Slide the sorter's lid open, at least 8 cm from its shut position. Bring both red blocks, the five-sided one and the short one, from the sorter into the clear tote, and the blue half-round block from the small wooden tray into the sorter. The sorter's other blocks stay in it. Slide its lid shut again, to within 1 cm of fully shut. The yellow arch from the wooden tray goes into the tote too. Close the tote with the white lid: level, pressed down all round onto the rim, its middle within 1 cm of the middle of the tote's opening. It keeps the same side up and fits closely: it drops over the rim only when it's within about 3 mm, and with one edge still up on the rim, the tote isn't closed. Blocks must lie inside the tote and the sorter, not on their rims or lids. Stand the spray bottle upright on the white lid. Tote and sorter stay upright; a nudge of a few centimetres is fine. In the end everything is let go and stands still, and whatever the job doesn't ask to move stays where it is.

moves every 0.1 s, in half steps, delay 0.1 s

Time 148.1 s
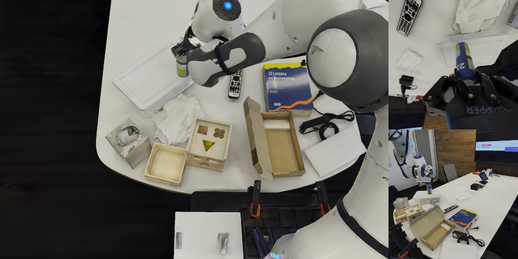C564 R490684415469586540419498441049e564569311

R419498510
R417498511
R410498511
R423496511
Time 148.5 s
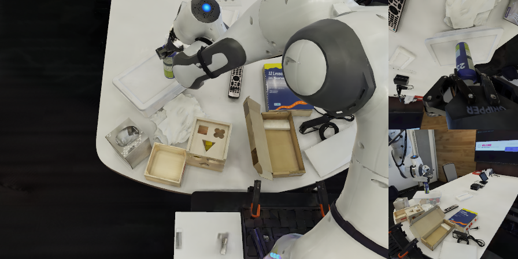C564 R478685414469586540419498441049e557572312

R427508512
R437520513
R443526515
R458520514
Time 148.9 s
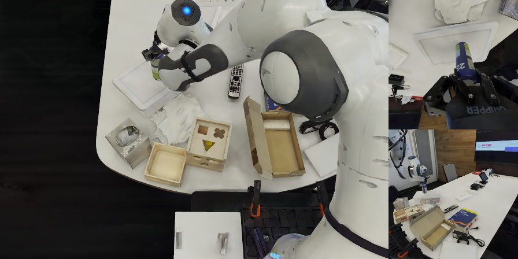C564 R468687413469586539419498441049e551576313

R472520514
R484518516
R493518515
R494516513
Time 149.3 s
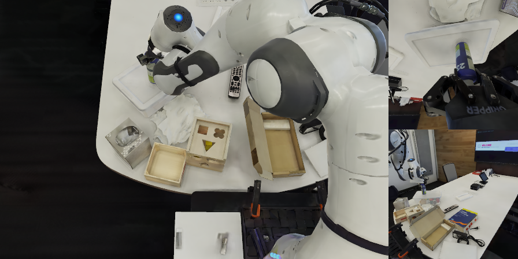C564 R464693414470587539419498441049e547580315

R492512512
R488502511
R486500510
R486500510
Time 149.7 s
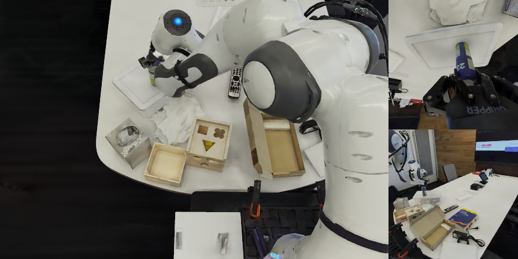C564 R465697414471588538419499441049e546582316

R486502510
R489502509
R489502509
R489502507
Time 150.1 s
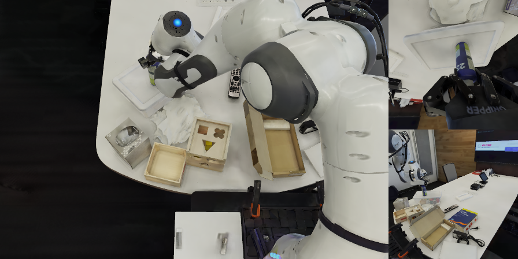C564 R465697414471587539419499441049e546583316

R489502507
R490502505
R490502505
R492502506
R494502504
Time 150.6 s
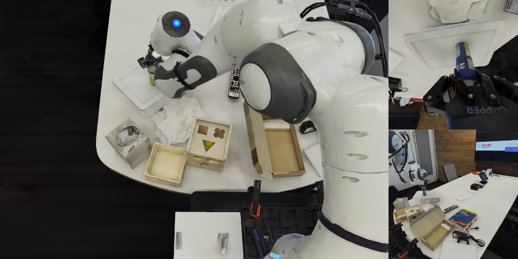C564 R464697415471587540419500441049e545583316

R497502503
hold
hold
hold
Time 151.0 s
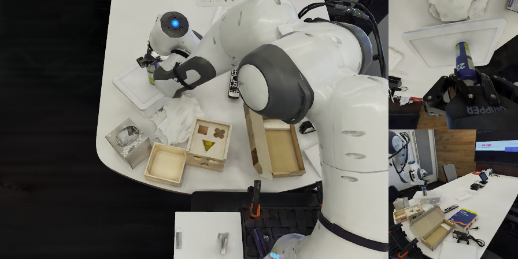C564 R463697415471587540419500441049e545584316

hold
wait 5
R503502497500500500530
R503502497500500500530
R503502499500500500530
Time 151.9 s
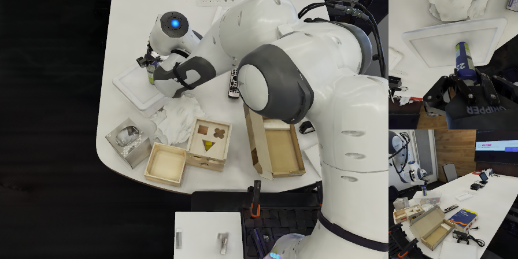C564 R463697415471587540419500441052e545584316

R501498498500500500522
R498492499500500500514
R497490501500500500505
R497490501
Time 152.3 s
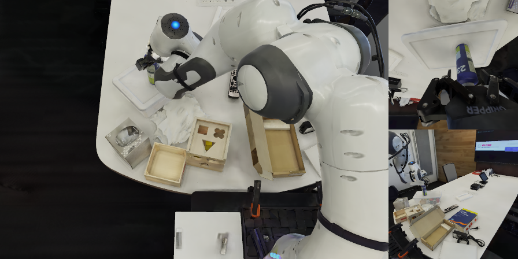C564 R464699415471587540419500441078e545585317

R498490499
R499492497
R501494496
R501496496
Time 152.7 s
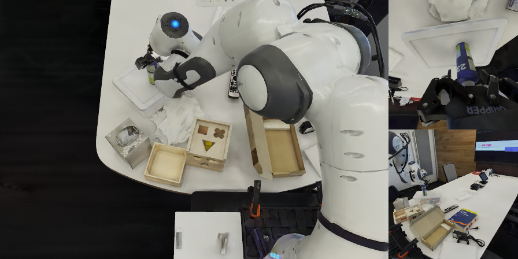C564 R463698416471587540419500441078e545584316

R501498496
R502500494
R509482486
R516466478
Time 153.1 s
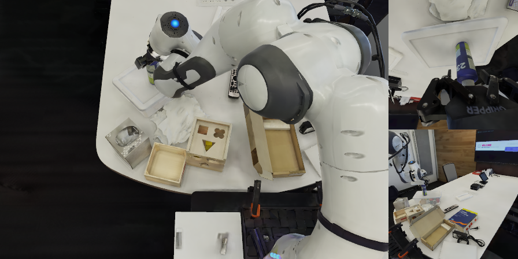C564 R463697416470586541419500441078e545584316

R526438464
R539416452
R548398442
R555390434
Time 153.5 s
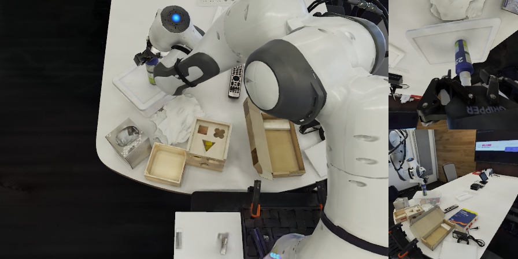C564 R464689413470586541420500441078e547578313

R556396432
R553408433
R544432441
R537450451
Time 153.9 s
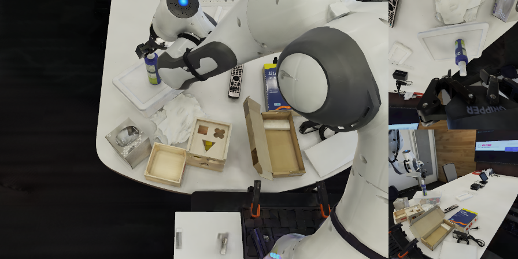C564 R469673407471586541419500441078e554565305

R528474467
R519492479
R513500487
R509504492
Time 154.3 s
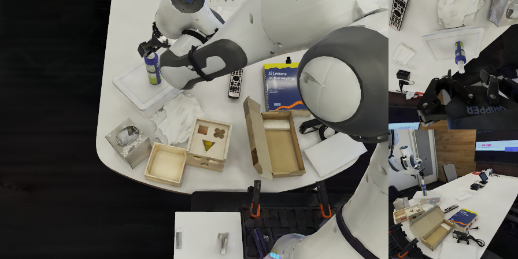C564 R472668402471587541419501442078e557560299

R506504496
R505500497
R505500497
hold
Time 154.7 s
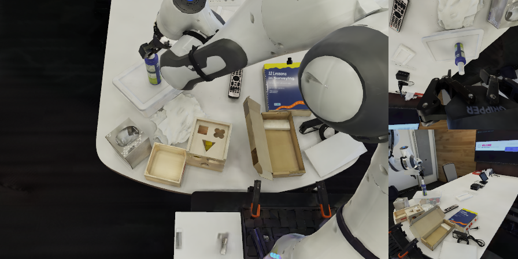C564 R473668402471587540419500441078e557560299

hold
hold
hold
hold
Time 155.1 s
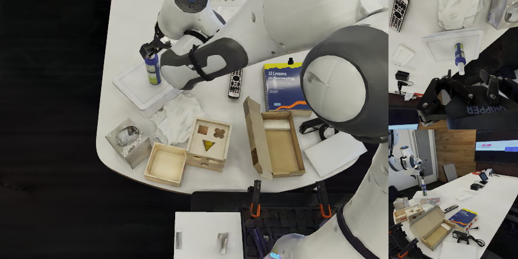C564 R473668401471587540419500441078e557560299

hold
hold
hold
hold
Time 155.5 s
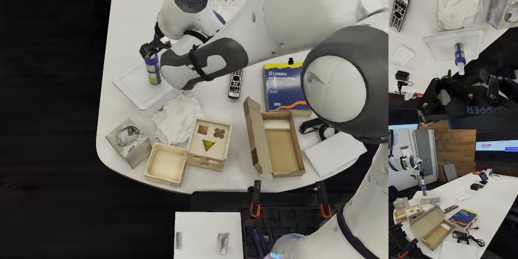C564 R473668401471587540419500441078e557560299

hold
hold
hold
hold
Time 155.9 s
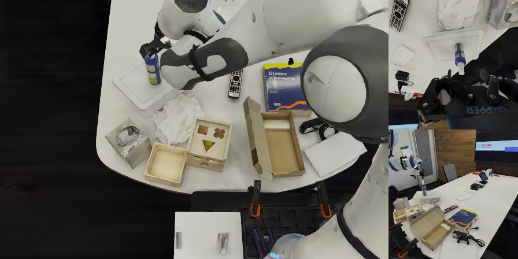C564 R473668401471587540419500441078e557560299

hold
hold
hold
hold
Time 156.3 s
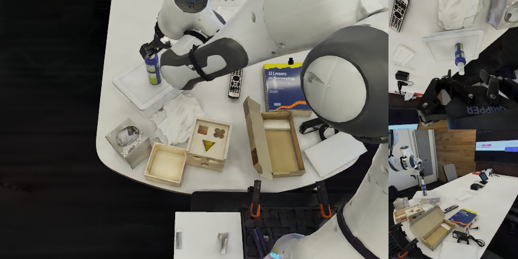C564 R473668401471587540419500441078e557560299

done
